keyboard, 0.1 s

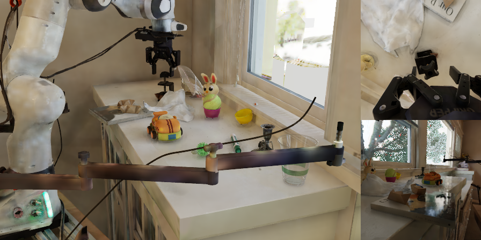R -67 411 1687, -1 100 1, -88 -1 48, 75. Camera 515, 0 33 94, 100 0 0

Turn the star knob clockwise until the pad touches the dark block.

> q9
